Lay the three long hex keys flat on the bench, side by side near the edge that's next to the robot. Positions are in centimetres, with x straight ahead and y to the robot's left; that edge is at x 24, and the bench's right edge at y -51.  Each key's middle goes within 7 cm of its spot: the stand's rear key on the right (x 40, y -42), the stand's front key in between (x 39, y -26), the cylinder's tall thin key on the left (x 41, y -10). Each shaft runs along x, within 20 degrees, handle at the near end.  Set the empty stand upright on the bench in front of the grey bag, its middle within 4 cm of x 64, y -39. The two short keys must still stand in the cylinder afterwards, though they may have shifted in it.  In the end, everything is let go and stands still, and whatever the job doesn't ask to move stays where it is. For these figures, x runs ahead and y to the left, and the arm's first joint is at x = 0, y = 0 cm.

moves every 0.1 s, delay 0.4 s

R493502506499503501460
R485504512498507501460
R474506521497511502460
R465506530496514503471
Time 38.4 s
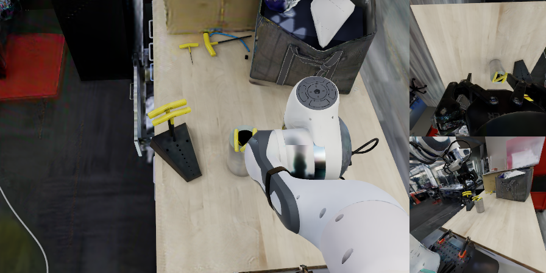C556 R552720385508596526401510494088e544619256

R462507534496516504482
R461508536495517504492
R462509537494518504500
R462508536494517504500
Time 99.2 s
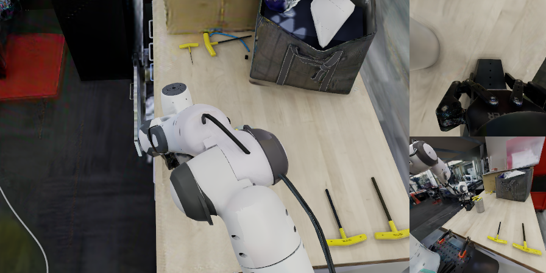C556 R483802418508598484411500454080e508664339

R480493499501529500490
R481493503501529500490
R481494506502530500490
R481495510502530500490
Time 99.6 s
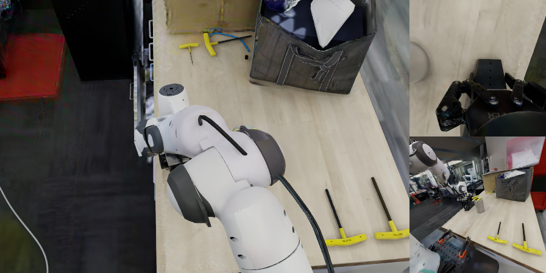C556 R477802416504598482403500477080e507664339

R481496513502530499490
R481497517502530499490
R482499520502530499490
R484501524502530499490
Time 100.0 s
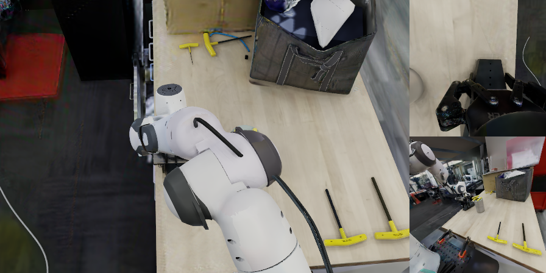C556 R471801415499598481400500505079e505664338

R486503527501529499490
R489503531501529499490
R490503534502530500490
R494504538502530500490
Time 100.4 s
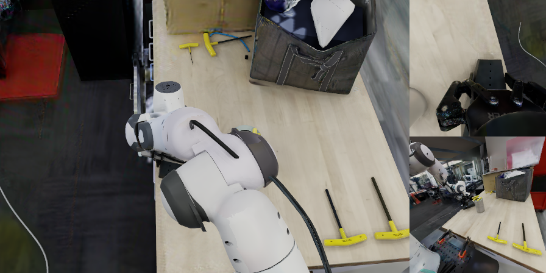C556 R467799417495598482404500529079e504664337

R497504539502530500490
R502504542501530499490
R506503543501528500490
R505503536501522500490
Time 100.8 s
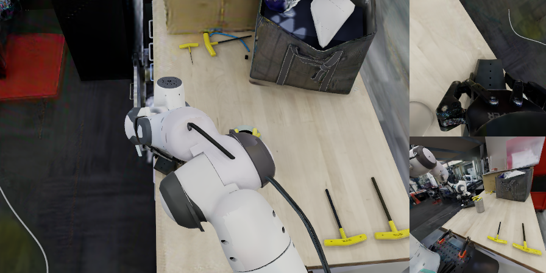C556 R465799423491598484416501554079e503668339

R507503533501518501490
R507504529501516500490
R507504527501514500490
R507504524501513500490
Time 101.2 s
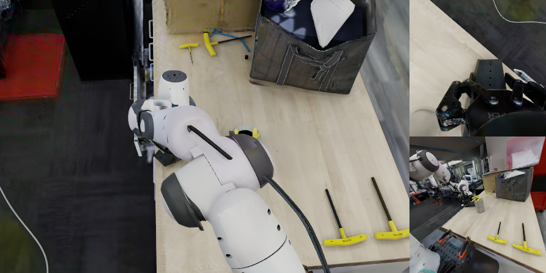C556 R466799432488598487434501575079e504673341

R506504521501511501490
R504503518501509501490
R504503517501508501490
R505503516501508500490
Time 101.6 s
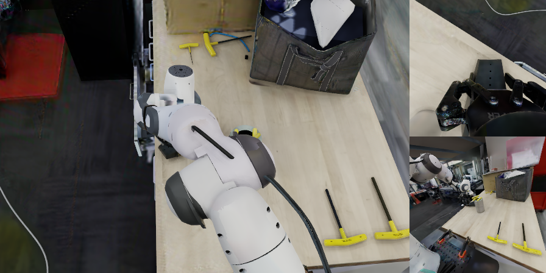C556 R469799438487598489444502583079e505676343

R505503516501508500490
R505503516501507500490
R503503514501506501490
R502503512501505501490
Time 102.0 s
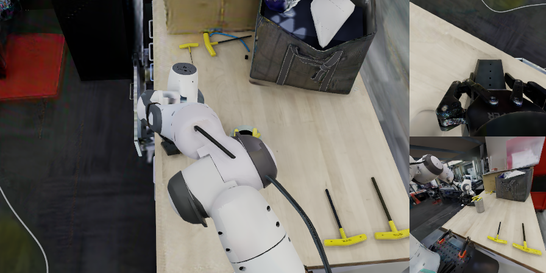C556 R470799440486598490449501586079e506678344

R501503510501504501490
R500503509501504501490
R500503508501504501490
R500503508501504501490
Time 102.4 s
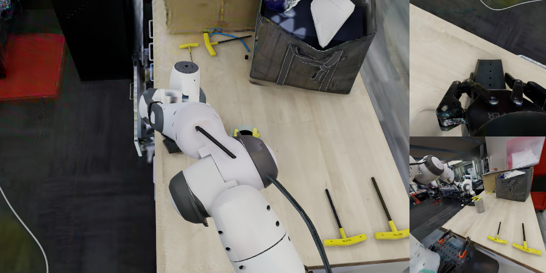C556 R472799442486599491453501588079e507679344

R501503508501503500490
R501503506
R500502504
R499501502
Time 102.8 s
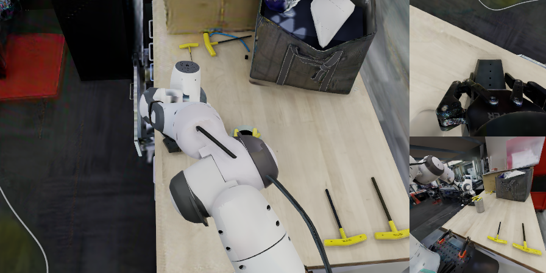C556 R471799443485598491454501589079e507679345

hold
hold
hold
hold
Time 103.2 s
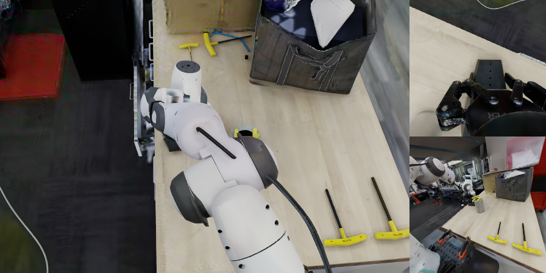C556 R472800445485599492456501590079e507681345

R504499504500502500490
R508500508500504500490
R520500516500510500490
R530499523500514500490
R530499523500514500490
R534498523500514500490
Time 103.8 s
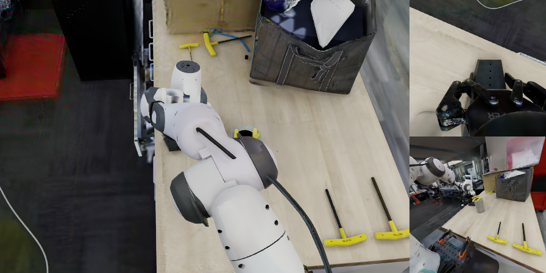C556 R472800445485599492457500590079e508682346

R535498522500514501490
R533498519500513501490
R536498518499513500490
R539499517499514500490
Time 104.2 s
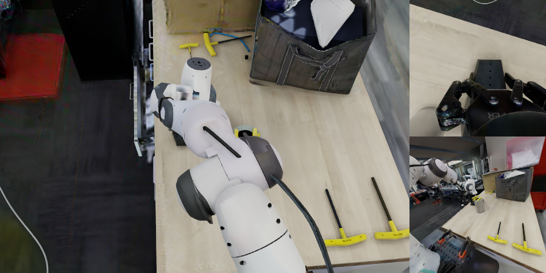C556 R480800451484599495468500595079e510683347

R537499515499513500490
R539499513499513500490
R541499512499512500490
R538499510499511500490
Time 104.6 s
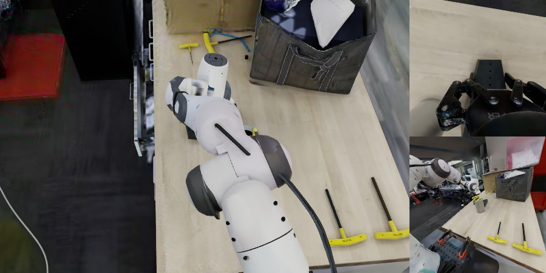C556 R492800457483599497482500598079e515685350

R540498508500511501490
R542498507500511501490
R540498506500510500490
R543499503500510500490
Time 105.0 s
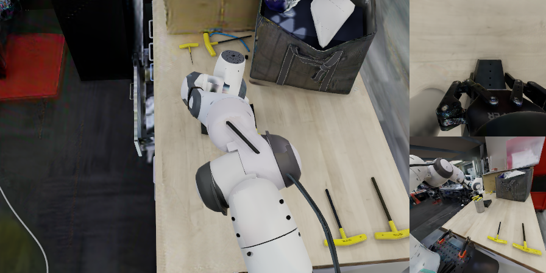C556 R504800461484599499495500600079e520686351

R544499501500509500490
R541499500500508500490
R543499498500508500490
R544499496500508500490
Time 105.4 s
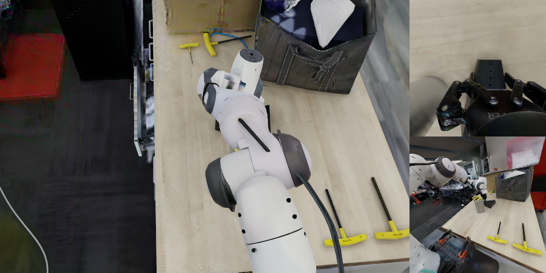C556 R517800464483599501506500600079e525686353

R542499494500507500490
R543498492500506500490
R544497490500505500490
R541496490500504500490
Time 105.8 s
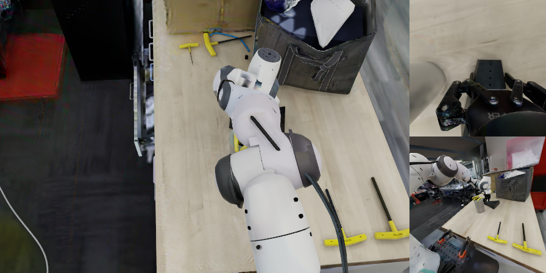C556 R532800465483599502514500599079e531686354

R542495488501503500490
R543494487501502501490
R540493486
R542492484501501501490
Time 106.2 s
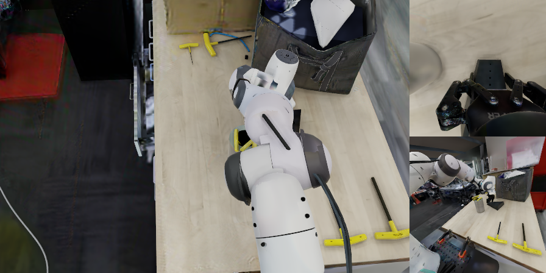C556 R543801464484599503521501598078e535686354

R543492483
R539492483
R540492482
R541492481
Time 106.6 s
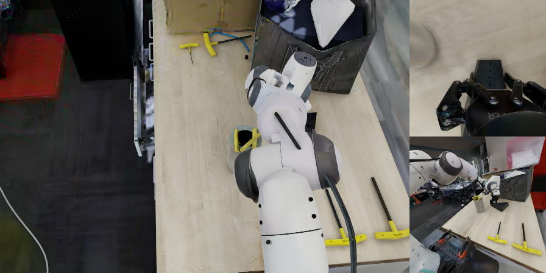C556 R557801462484599503524501597078e540686355

R538492482
R540492481
R540492480
R537492480
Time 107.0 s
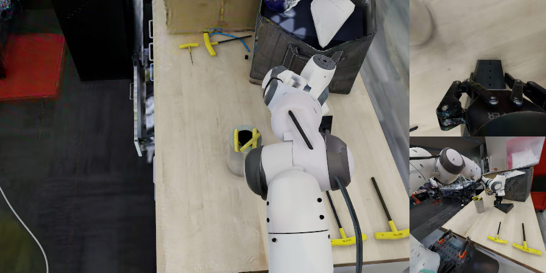C556 R571801459484599503526501597078e546684354

R538492479501497501490
R539492478501496501490
R537492478501496501490
R533493479500495501490
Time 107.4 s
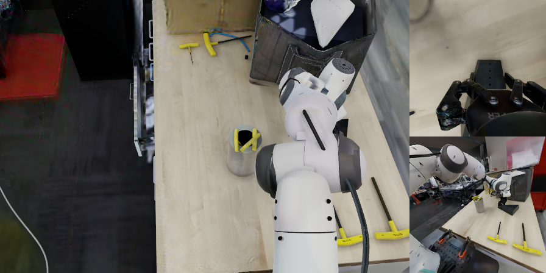C556 R583801456484599504526501597078e551684354

R527494480500495501490
R520495482500495501490
R515495484499496501490
R511496486499496501490
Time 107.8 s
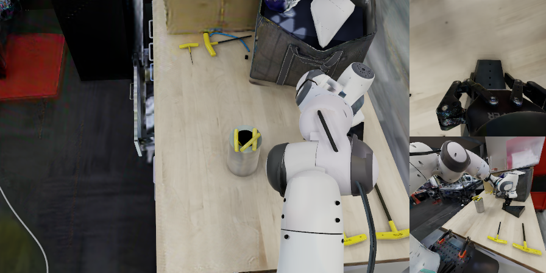C556 R597801452484599505525500597078e557683353

R509496487499496501490
R506496489499496501490
R506496489499496501490
R507497489499496501490
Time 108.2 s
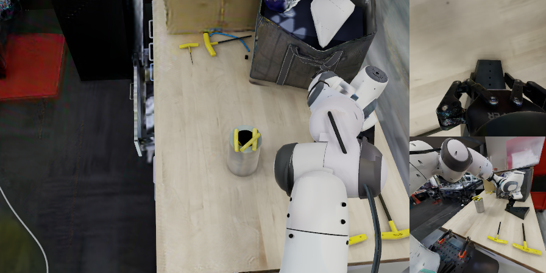C556 R603801449484599505524499597078e560683352

R509497489499496501490
R510497489499496501490
R508498490499496500490
R506497491499497500490
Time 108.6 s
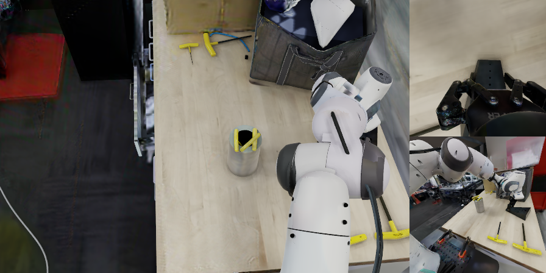C556 R605801448484599504523499597078e561683352

R503498493499497500490
R501498493499497500490
R501498494499497500490
R501498494499497500490
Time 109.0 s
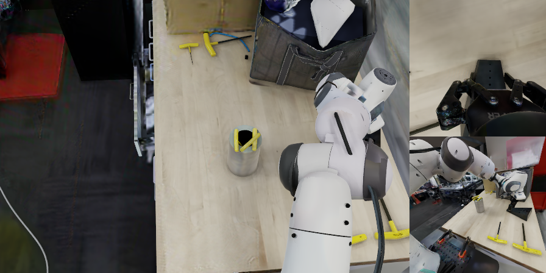C556 R608801447484599504523500597077e562683352

R501498494499497500490
R501498494
R500497495
R499497496
R498497497
